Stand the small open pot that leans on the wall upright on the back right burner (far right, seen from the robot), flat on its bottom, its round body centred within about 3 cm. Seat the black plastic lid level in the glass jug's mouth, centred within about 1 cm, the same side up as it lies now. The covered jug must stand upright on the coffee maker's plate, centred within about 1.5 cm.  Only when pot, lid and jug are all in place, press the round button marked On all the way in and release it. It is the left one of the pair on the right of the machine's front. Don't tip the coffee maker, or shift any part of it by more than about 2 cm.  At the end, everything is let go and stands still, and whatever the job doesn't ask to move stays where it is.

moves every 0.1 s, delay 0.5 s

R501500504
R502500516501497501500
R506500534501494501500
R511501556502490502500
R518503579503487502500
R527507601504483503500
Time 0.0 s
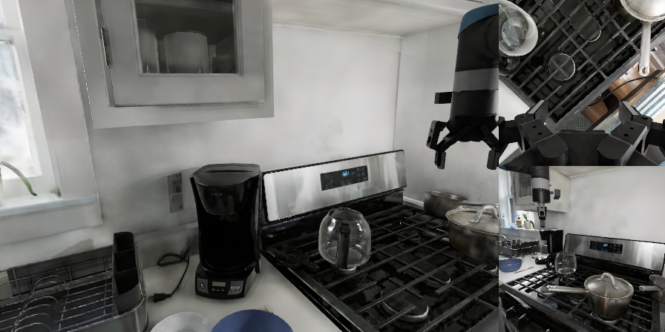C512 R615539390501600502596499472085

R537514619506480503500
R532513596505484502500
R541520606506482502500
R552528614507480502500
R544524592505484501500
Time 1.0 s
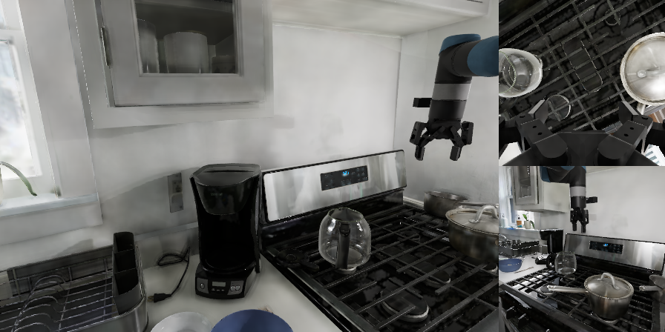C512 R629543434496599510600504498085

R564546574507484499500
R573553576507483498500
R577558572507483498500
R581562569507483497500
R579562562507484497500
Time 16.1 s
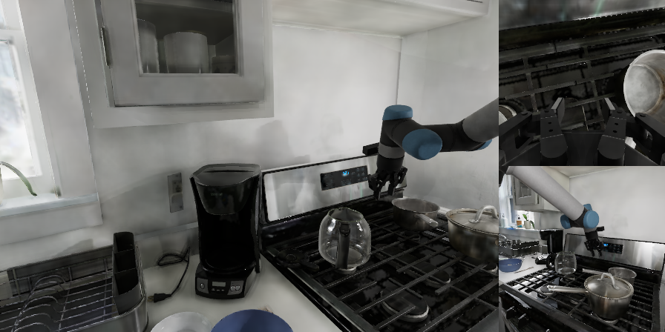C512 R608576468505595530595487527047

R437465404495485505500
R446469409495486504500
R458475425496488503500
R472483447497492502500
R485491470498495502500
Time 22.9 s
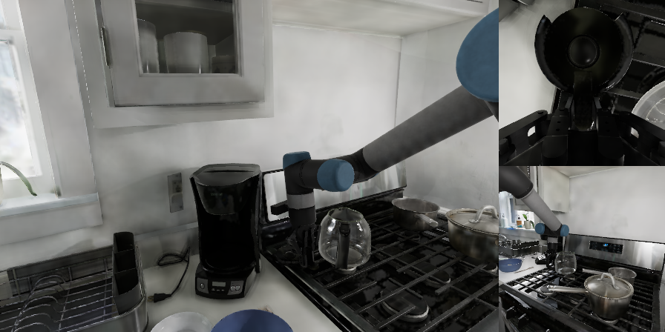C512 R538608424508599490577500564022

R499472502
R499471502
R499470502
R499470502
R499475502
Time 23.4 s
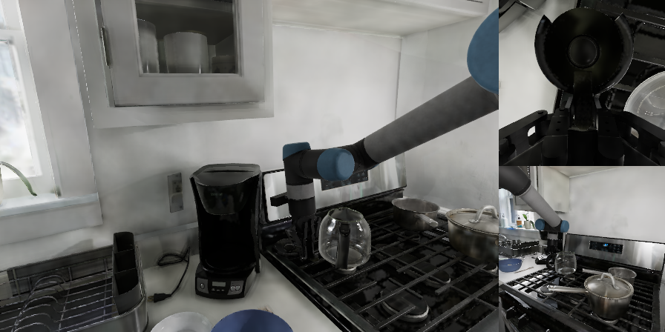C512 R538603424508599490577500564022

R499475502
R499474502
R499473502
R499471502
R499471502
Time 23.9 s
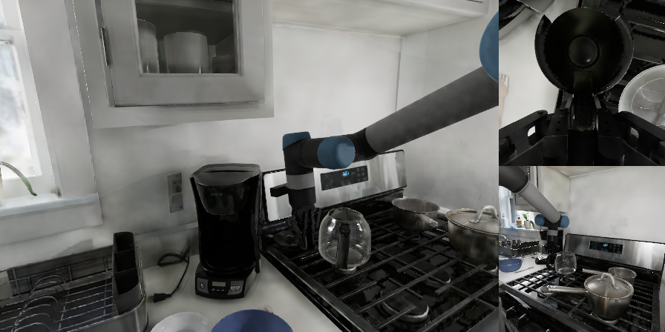C512 R538595424508599490577500564022

R499470502
R499470502
R499475502
R499475502
R499474502
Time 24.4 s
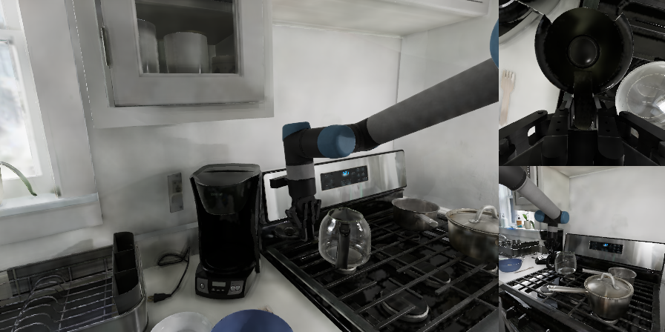C512 R538589424508599490577500564022

R499473502
R499471501
R499471501
R499470501
R499470501
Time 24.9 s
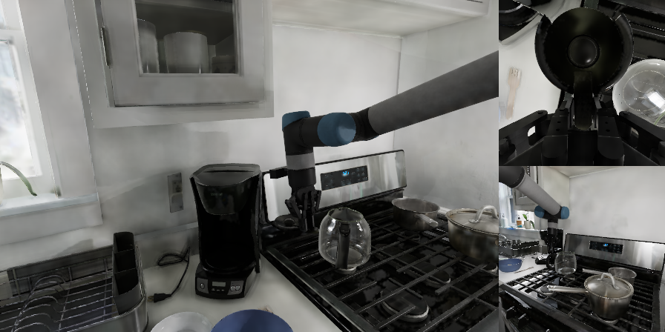C512 R538582424508599490577500564022

R499475501
R499481501
R499486501
R499490501
R499493501
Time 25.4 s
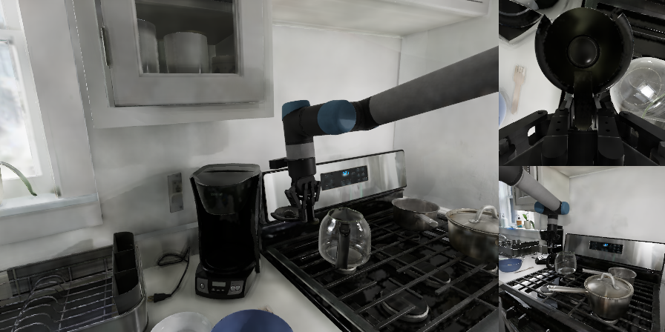C512 R538575424508599490577500564022

R499494501
R499496501
hold
hold
hold
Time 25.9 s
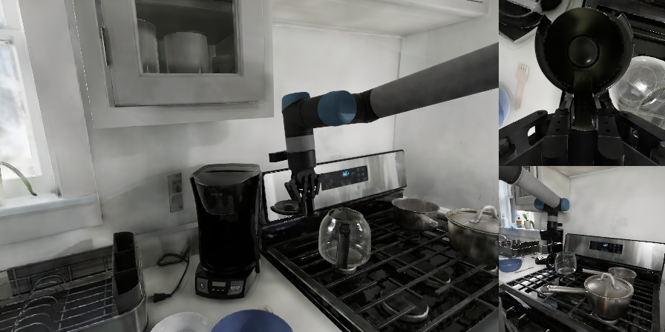C512 R538571424508599490577500564022

hold
hold
hold
hold
hold
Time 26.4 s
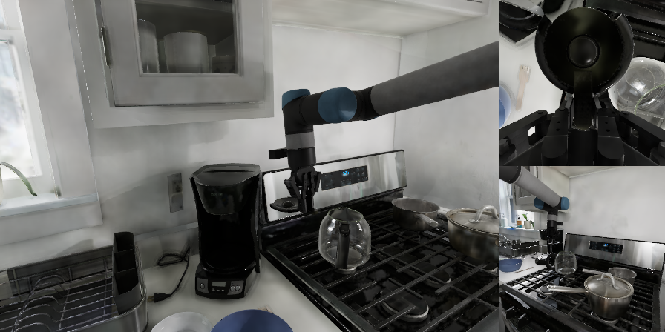C512 R537569425508599491577500564022

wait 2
R501502500500502500490
R503502501500506500490
R506503502500513500490
R510502504500521500490
R514502506500529500490
R517501508500536500490
R520501509500541501490
R522501510499545501490
R523501510499548501490
R523501509499549500490
R522500509498548500490
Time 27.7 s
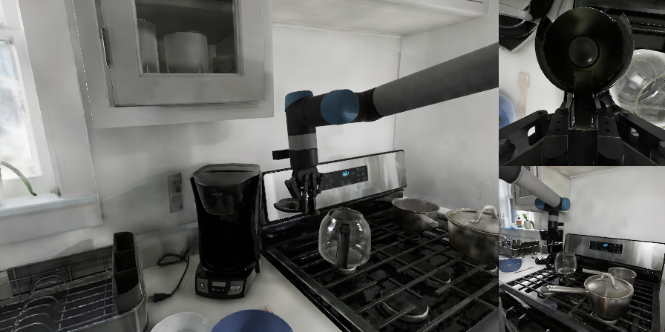C512 R539571425506599490586500551022

R521500508498544500490
R518500507498539500490
R515500506498533500490
R512499504499524500490
R508499503499516500490
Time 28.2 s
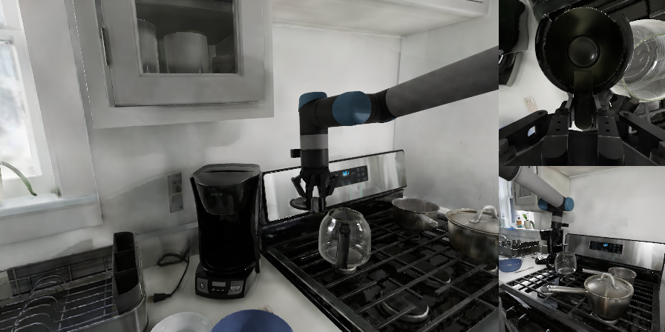C512 R546571428500599487600501502022

R505498502500509500490
R503498501500505500490
R502498501
R502498501
R501498501
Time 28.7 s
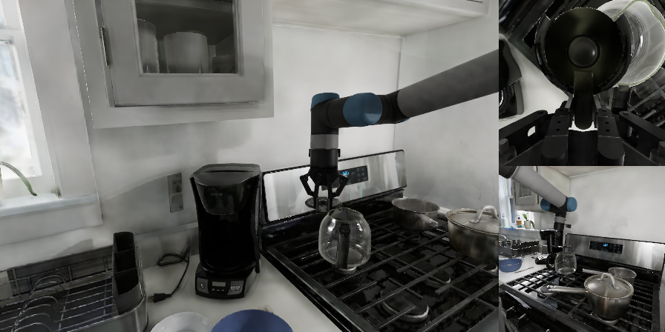C512 R550572429495599486595500469022

hold
hold
hold
hold
R505501498
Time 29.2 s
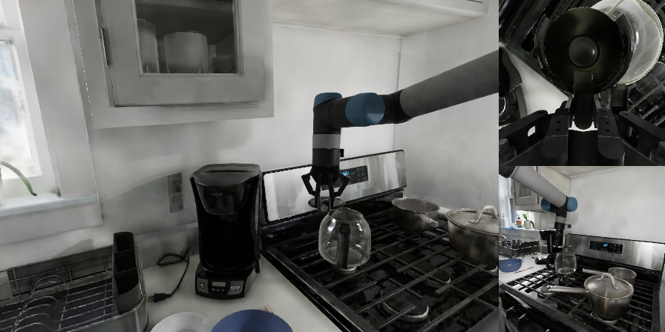C512 R551572430495599486593500463022

R511502496
R516504494
R520505492
R522505492
R523505491500499500490
R518504493
R518506493
R518507493
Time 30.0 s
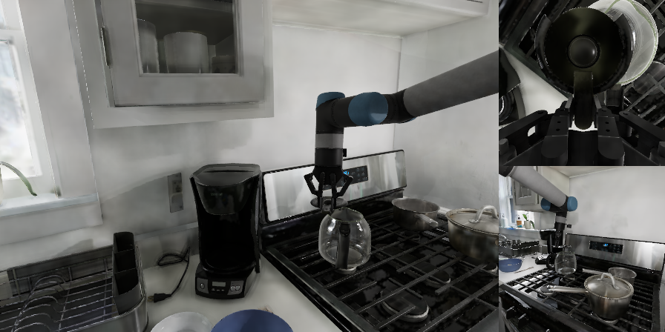C512 R554572429494599486593500463022

R519509493
R517508494
R513511495
R509513497
R505513498
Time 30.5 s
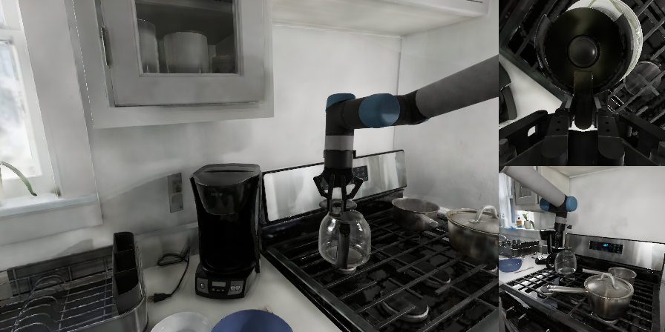C512 R560573426494599486593500464022

R503512499
R502511500
R501510500
R501508500
R501507500
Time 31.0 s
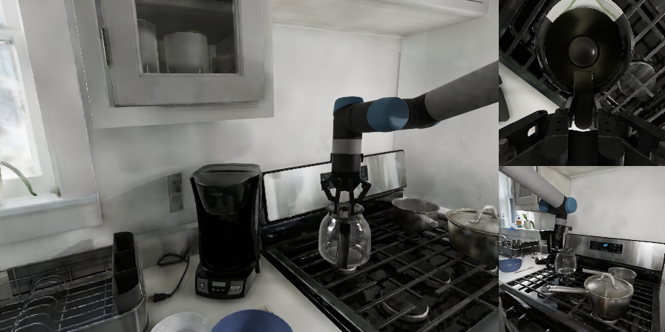C512 R563575425494599486593500464022

R501505500500499499531
R501505500500499499531
R500504500500499499531
R500503500500500499531
R499501497507500497528
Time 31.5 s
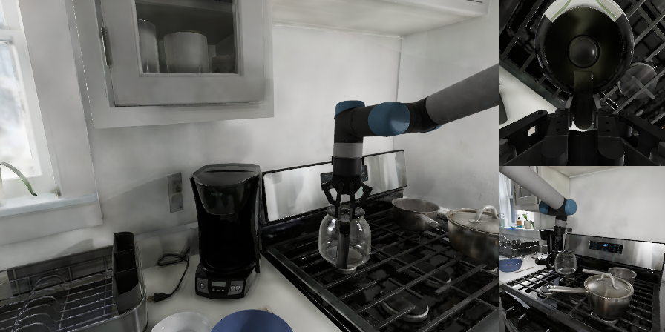C512 R564578425494599486593501464022

R498499494515500495513
R497498492522499493500
R496496491526499492500
R496495490529499491500
R496495490530499491500
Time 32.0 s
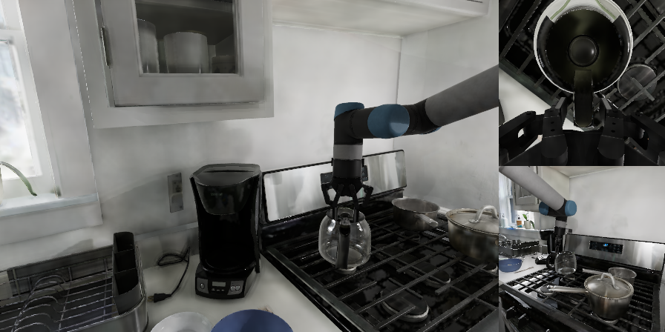C512 R564579425495599487593500464053

R496496489531500490500
R496497489531500490500
R496499490530500491500
R496500490528500492500
R497501491524500493500
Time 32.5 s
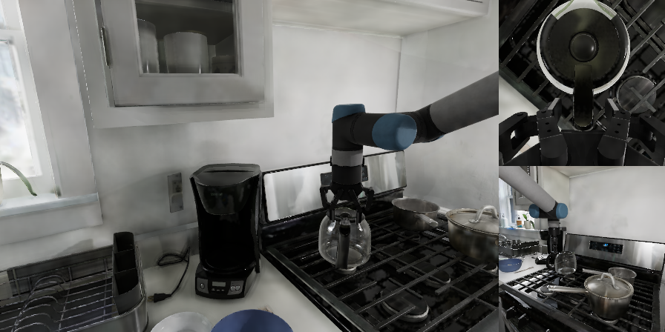C512 R563580422505599510594499466053

R497501492521500494500
R498502493519500495500
R498503493518500495500
R498503494516501496500
R498503495514501496500
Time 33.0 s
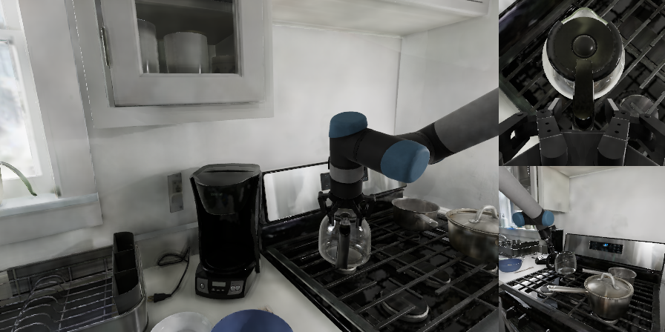C512 R562580420514592537594499466053

R498503495513501496500
R498502496512500496500
R498502496511500497500
R498502496510500497500
R498502496509500498500
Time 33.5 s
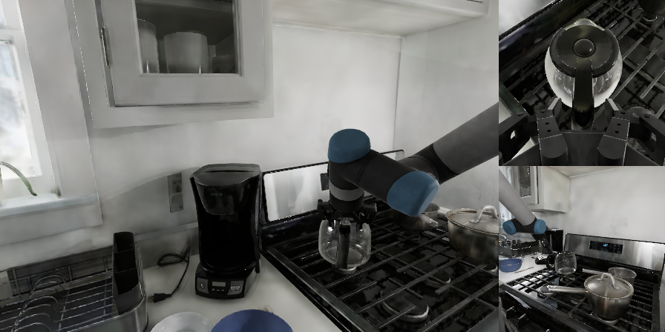C512 R562581418521580556594500466053

R499501497507500498500
R499501497507500498500
R499501497507500498500
R499501497507500498500
R498501497507500498500
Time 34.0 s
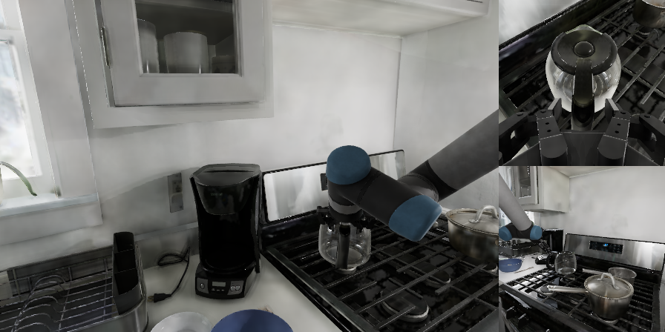C512 R561582417524573564594499466053

R498501497507500498500
R498501498507500498500
R498501498507500498500
R499501498507500498500
R499501498507500499500
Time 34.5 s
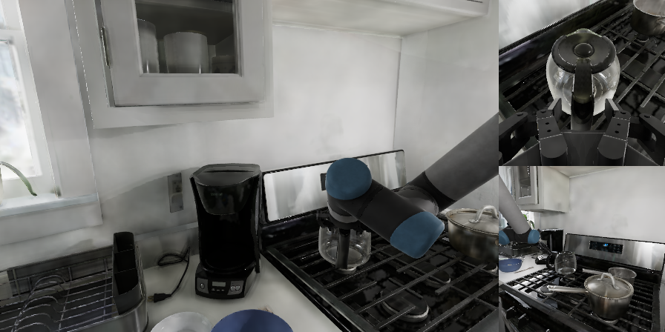C512 R561583416526567570594499466053

R499501498505500499500
R499500498503500500500
hold
hold
hold
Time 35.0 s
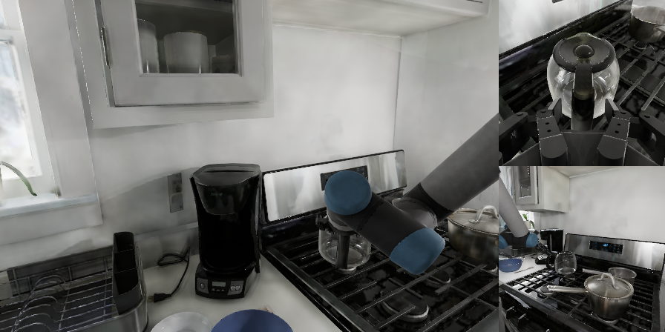C512 R561584415528561574594499466053

hold
hold
R501503504
R503506509
R504508512
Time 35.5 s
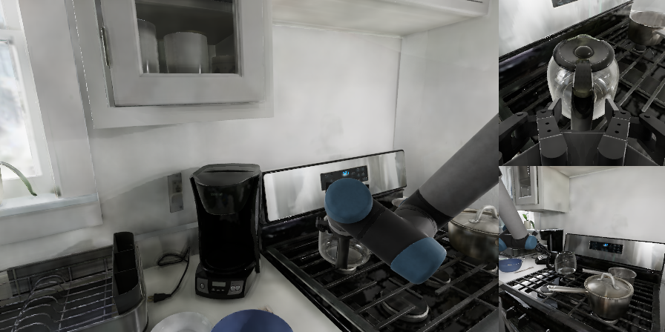C512 R561584415528559576594500466053

R505510514
R505510513
R504509513
R503507510
R502504507
R501502505500500500460
R501500503500500500460
R500500502500500500460
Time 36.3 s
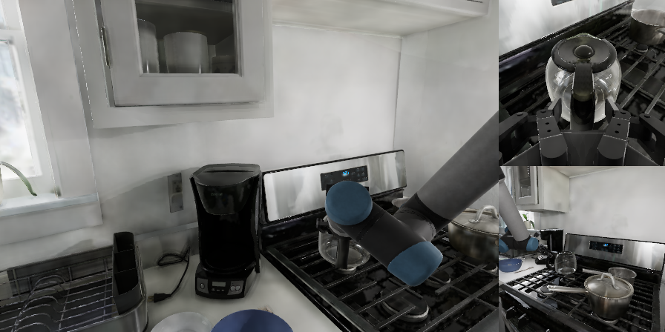C512 R562586418528559576594500466053

R500499502
R500499502500500500460
R500499501500500500473
R501495504497500501473
R502490507494500502473
